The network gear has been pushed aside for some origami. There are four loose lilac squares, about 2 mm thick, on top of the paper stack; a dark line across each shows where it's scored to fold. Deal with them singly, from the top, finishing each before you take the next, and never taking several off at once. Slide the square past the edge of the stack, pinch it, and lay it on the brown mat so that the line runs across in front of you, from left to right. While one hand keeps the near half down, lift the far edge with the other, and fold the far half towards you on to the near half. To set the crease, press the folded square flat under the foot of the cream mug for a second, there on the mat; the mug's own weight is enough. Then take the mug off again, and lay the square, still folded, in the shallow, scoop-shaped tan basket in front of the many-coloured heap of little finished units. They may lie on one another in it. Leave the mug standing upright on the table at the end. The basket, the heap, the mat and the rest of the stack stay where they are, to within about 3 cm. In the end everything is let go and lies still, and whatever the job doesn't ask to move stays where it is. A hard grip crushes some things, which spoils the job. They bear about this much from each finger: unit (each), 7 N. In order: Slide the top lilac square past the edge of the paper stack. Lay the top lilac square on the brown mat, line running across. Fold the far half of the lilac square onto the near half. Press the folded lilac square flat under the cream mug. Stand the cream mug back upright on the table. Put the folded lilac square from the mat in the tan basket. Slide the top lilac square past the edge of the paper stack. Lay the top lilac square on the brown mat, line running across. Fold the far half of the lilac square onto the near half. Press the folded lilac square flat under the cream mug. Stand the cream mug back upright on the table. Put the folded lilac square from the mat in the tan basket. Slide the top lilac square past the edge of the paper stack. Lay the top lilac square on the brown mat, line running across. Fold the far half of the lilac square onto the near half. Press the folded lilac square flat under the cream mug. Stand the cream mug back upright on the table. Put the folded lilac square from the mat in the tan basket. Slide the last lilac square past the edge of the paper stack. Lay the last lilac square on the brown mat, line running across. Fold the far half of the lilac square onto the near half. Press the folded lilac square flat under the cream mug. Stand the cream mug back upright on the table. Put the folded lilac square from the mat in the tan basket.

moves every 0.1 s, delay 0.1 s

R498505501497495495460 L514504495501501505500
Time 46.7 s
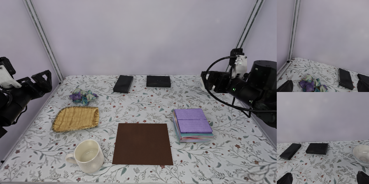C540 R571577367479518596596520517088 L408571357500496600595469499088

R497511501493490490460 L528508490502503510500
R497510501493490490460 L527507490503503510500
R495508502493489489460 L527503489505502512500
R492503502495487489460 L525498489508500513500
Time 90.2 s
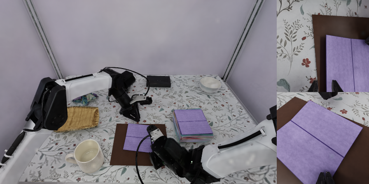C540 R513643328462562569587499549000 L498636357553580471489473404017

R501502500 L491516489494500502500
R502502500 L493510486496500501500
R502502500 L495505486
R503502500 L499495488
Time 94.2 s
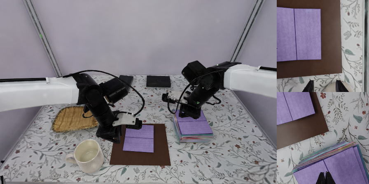C540 R544618349473595518534492594000 L479620322530595492493494400028

R518492513496487491500 L453494504511496506500
R520491521496487489500 L444500502511496508500
R518492517498490491500 L456498505511497506500
R521494513497490489500 L459496506511498505500
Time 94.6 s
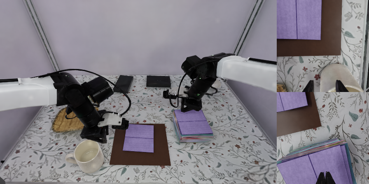C540 R548618356479597511524494597000 L467617321526597499498500400028

R520492510496489489500 L460499505511498506500
R519490515497489489500 L456503504510498506500
R519493513497491490500 L460501504510498506500
R518494505497492491500 L468500505509498505500
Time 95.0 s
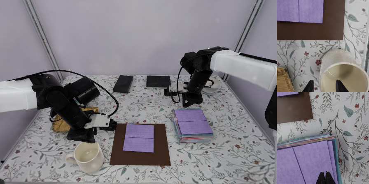C540 R551618362486599507514495599000 L457616321523597506499506400028

R516492504497493492500 L478501505507499504500
R515491505498494493500 L484504504505499504500
R514491506499494493500 L487504504504499504500
R514493504498495493500 L489504503504499504500
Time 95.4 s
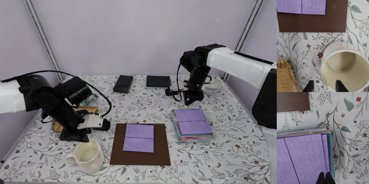C540 R555618365492600503508498600000 L453616321522597510500510401028

R513492503498495493500 L489503503504499503500
R512491504499496494500 L489503503504499503500
R512492504499496494500 L492502503503499502500
R511492502499497495500 L496500504
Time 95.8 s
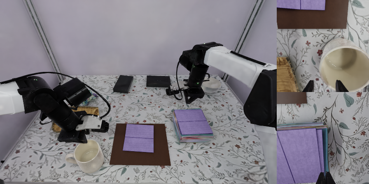C540 R556618368496600501503499600000 L451616321520597511500511401028

R509492500499498496500 L499500503
R508492498500499497500 L500501502
R507491497
R506491498 L502500501
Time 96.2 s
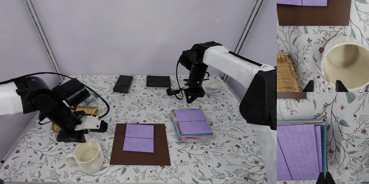C540 R558618368498600499501501600000 L449617321518597513500513401028

R505491498 L502499501
R504491498 L502499501
R503491499
R502491500
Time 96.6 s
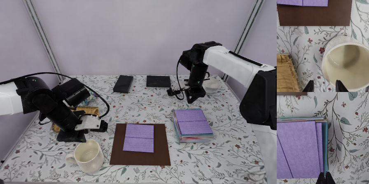C540 R559618368500600498501502600000 L450617322519597513500513401028

R501491500
R500492501
R499493501
R499493501
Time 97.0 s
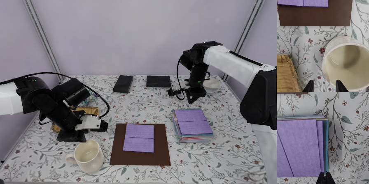C540 R559618368500600498501502600000 L450617322519597513500513401028

R499494501
R499497501
hold
hold
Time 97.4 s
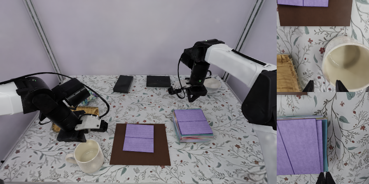C540 R559616368499600500501500600000 L450617322519597513500513401028

hold
R488501492502505505500 L508500505497500498500
R477501484505510510500 L516500510495500496500
R466500476507515514500 L526500517492500493500
R455497476510518518500 L533501521490500491500
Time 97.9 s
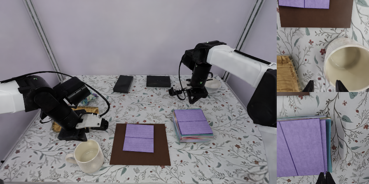C540 R559616364498600501506499600000 L451616323521597511501511401028

R447498480512519521500 L538502523488500489500
R445503482511520522500 L541501523487500487500
R447506483510521523500 L543501523487500487500
R447505485511522523500 L543501522486500486500
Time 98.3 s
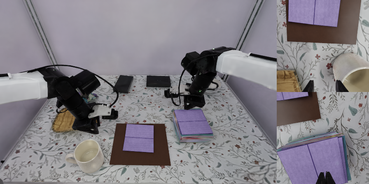C540 R549614354484598512521492597000 L460617331529596502504501400028

R447504484511522523500 L542502520486500486500
R448501484511522524500 L542503519485500486500
R449502486511522524500 L542505517485500486500
R451505487511522524500 L542507516484499486500
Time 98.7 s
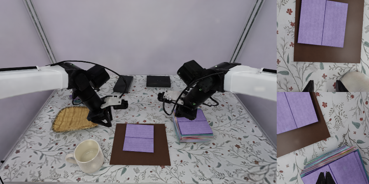C540 R537615345471592525539488591000 L472618340541591492504490401028

R453510488511523524500 L541510514484499487500
R455513489511523523500 L541512513483498487500
R457516491512524524500 L542514513483498487500
R458516493513524524500 L542515511483498486500
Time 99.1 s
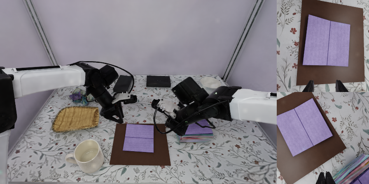C540 R525619335460584537556490582000 L483622346551584482502477403028

R460518495513525525500 L542517511483498486500
R462517496514525525500 L541518510483498486500
R467522499512523523500 L541517510484498486500
R473531502510519519500 L539516509484498487500
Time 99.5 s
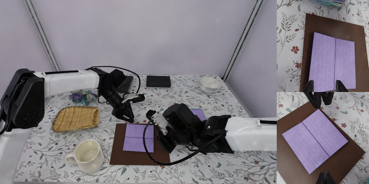C540 R515625329454572552570493571000 L494629351561575473501465406028

R483528505507515514500 L529509504487498490500
R491527507505511510500 L527507503488499490500
R494522507504507509500 L524506501489499491500
R495519505503505507500 L522504501491500492500
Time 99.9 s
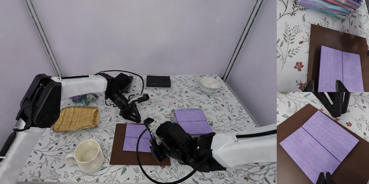C540 R511633329454565561578497562000 L501633355568566468499457410028

R497523501502503504500 L520508499491500494500
R498523500501503503500 L518508498490500494500
R498522500501502502500 L516505497492500495500
R500524498 L512503496493500496500
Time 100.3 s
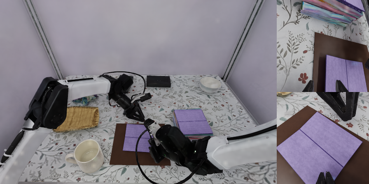C540 R510636330453562563580499560000 L505635357572561466498453412028

R501523497 L508502494495501498500
R502521497 L507500494496501498500
R504518497 L507501494496501498500
R507516497 L506502494495501498500
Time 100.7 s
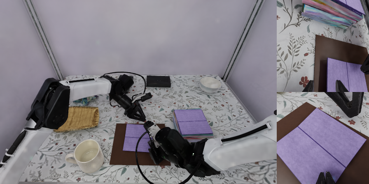C540 R510639330453562563580499560000 L506635358573559466498452412028

R509515497 L505503495496501499500
R510514497 L504503496497501499500
R507512498 L502501496
R504509498 L502499497
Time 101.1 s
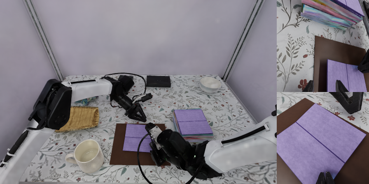C540 R512641329453562563580499560000 L507636357574557464497449414028

R503508500 L501499498
R503508500
R503508499
R503508499
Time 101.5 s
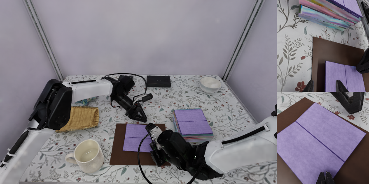C540 R512641329453562563580499560000 L507636357574556463496449414028

R503508500
R501507500
R501506500
R501503500
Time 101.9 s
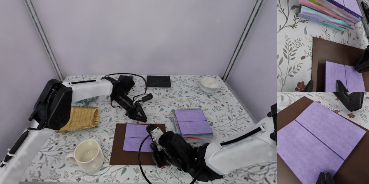C540 R512642329452561563580500560000 L507636357574556463496449414028

R502503499
R502503499
R503503499
R502503499
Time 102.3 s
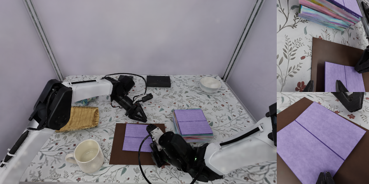C540 R512642329452560564580500560000 L507636357574556463496449414028

R502503499
R502503499
R502503499
R502503499
R502503499
R502503499 L499504498
R502503499 L498509496499501501500
R502503499 L498513494498501501500
R502503499 L497516492
R502503499 L497518491497502501500
R502503499 L497518491497502500500
R501503499 L499512492
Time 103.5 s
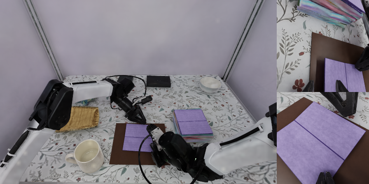C540 R512643329452560564580500560000 L506638355573557461497446416028

R501503499 L499508490
R501503499 L500506488
R501503499 L501502488
R501502499 L499502488
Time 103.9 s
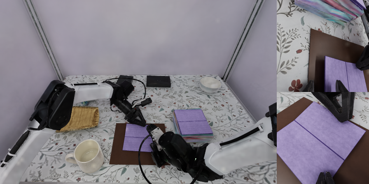C540 R512643329452560564580500560000 L506640354573554459495444417028

R501502499 L498502487
R501502499 L498500488501500503500
R501502499 L498498489500500503500
R501502499 L498496492499500504500
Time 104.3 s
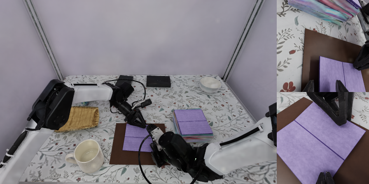C540 R512643329452560564580500560000 L506640351574553458493444417028

L498494493498500504500
L497492493498500504500
L498490493498500503500
L499490495
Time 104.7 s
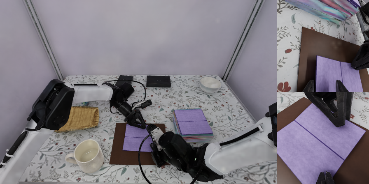C540 R512643329452560564580500560000 L506640350573553457494442418028

L500490497
L500490497
L500490497
L501490497
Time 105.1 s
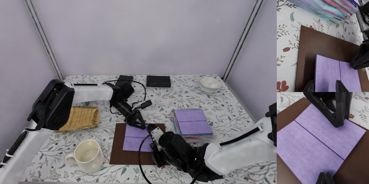C540 R512643329452560564580500560000 L506640350573553457494441419028

L501490497
L500490498
L500491499
L500491501
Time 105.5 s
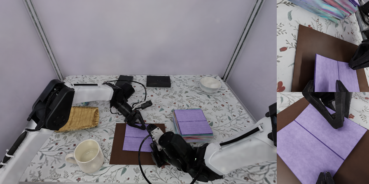C540 R512643329452560564580500560000 L506640349572553456495440420028

L500493503
L500497502
hold
L499503501
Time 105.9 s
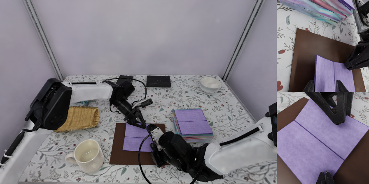C540 R512643329452560564580500560000 L506637349572554456495441419028

L499503501
L499503501
L500503501
L500503501
L500503501
L500502501
L500502500
L500502500
hold
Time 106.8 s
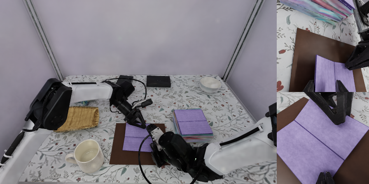C540 R512643329452560564580500560000 L506638349572554457495442419028

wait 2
L495502500499500501500
R501501501 L490502500498501502500
L483504500497502503500
L477505498497503504500
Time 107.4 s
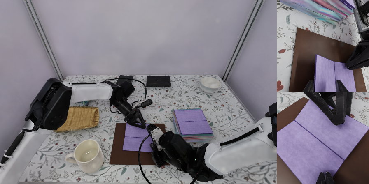C540 R512643329452560564580500560000 L506638348572554456495442419028

L472505500496503505500
L470505501496503505500
L472504500497503505500
L476504499497504505500
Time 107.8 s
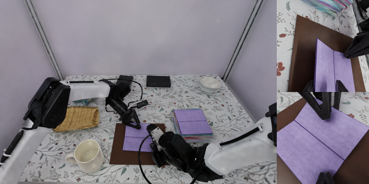C540 R512643329452560564580500560000 L499639348569555454495439421028

L483497496498503504500
L489489492499503503500
L492486487499503504500
L493479483500504504500
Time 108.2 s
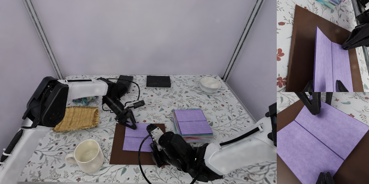C540 R512643329452560564580500560000 L495638348567557452495438421028

L493474478501504505500
L493472474502505505500
L494477468502506506500
L494484466503506507500
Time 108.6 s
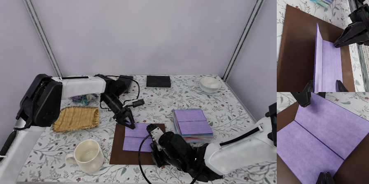C540 R512643329452560564580500560000 L494632344564560451495440420028

L493493466503505508500
L493499467504505508500
R497486502502500504500 L495500479506504506500
R494471504505500508500 L498500489507503505500
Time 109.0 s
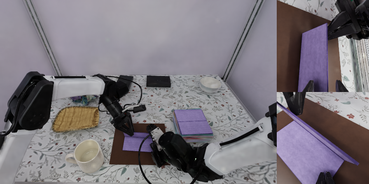C540 R512643329452560564580500560000 L492630333556565449495441419028

R492463505506500510500 L499499497507502504500
R485456497507497511500 L499500498508501502500
R476450490508494514500 L498501495508500501500
R486442490506490509500 L498502491510500500500
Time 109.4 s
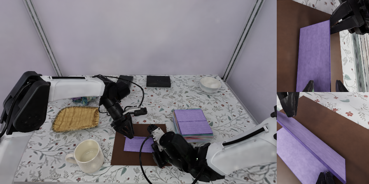C540 R514642328454562563580499560000 L492631331553570452495446416028

R497433493504486505500 L501501491512500499500
R499434498504487506500 L503500494510500499500
R506435501502486503500 L504505495512502502500
R510443500500484498500 L503511494513503505500
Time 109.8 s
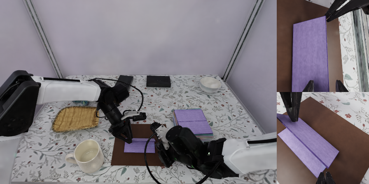C540 R518634325452566557575498566000 L491632328552574458494453412028

R505449501501485499500 L501512494511503506500
R505442506501484499500 L500515492514503507500
R507444508501481498500 L500516494516503508500
R513446517499479495500 L499515496520502509500
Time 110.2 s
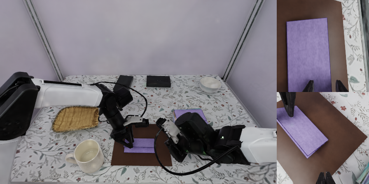C540 R527630324456577546568495573000 L492637325546581463493462408028

R516447522499478494500 L501511500523502510500
R514454528499476493500 L497491504521500509500
R513464531499475492500 L493472508518498507500
R504475523500479495500 L491470509512497505500
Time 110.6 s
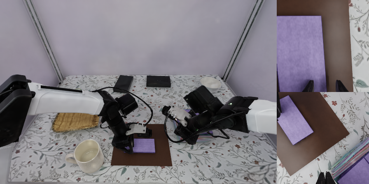C540 R536622332463587533557493582000 L492639322537590477492478403028

R503477522502480497500 L482466507510497505500
R500474524504481498500 L474467504508497506500
R501470534505482498500 L468465503509497507500
R504470541505484498500 L460466501509497508500
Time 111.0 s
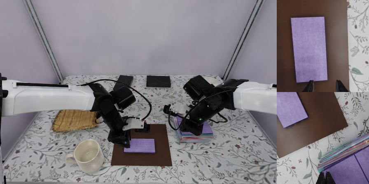C540 R543623336471594518543496590000 L488629323535593487494489401028

R505473540505483497500 L453473499509497509500
R506474538504483497500 L448480499508497511500
R500475530506486500500 L459491501505498510500
R502475530506487499500 L458496502506498509500
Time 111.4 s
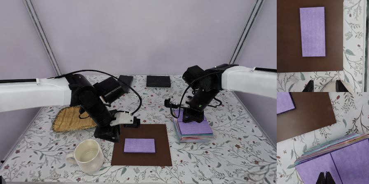C540 R548622345478597508532499595000 L478618322532595497497498400028

R505476531506487497500 L455501502506498509500
R508475540506486495500 L446502501508498509500
R506478535508489497500 L460498503507499507500
R508479531507489496500 L461497504508500506500
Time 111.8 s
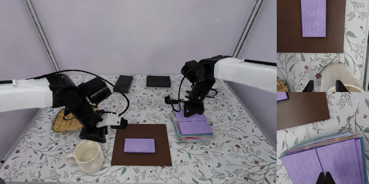C540 R551621352484599502522502598000 L466617321527596503500503400028

R508479528507489496500 L464501504507500507500
R507477534508489497500 L459506503506499508500
R507479533508490497500 L464502504506499507500
R506481527507492498500 L471501503505500506500
